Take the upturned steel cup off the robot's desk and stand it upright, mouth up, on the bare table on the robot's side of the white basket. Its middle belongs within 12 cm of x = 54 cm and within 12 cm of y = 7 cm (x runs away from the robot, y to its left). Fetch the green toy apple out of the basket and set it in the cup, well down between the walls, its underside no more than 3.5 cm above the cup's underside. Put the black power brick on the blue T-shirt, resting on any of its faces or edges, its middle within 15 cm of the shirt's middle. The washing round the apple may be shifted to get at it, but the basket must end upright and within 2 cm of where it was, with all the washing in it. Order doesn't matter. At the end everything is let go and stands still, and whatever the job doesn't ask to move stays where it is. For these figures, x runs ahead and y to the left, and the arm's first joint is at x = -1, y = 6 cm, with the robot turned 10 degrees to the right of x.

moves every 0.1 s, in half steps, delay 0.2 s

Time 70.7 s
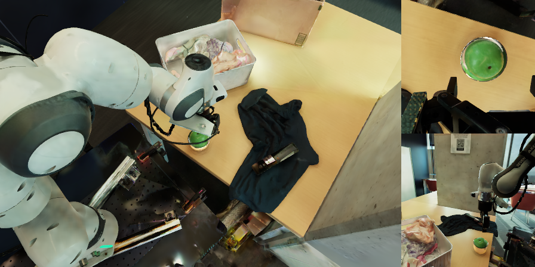C563 R495713358500600499405500531089e437571291

hold
hold
hold
hold
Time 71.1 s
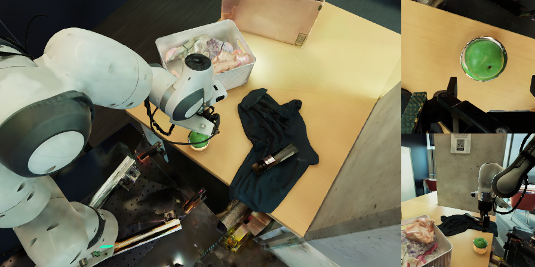C563 R495713359500600499405500531089e437571291

hold
hold
hold
hold
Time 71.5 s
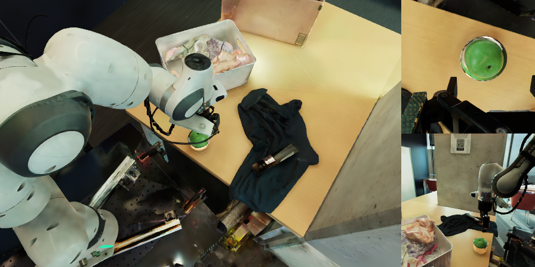C563 R495713359500600499405500531089e437571292

done
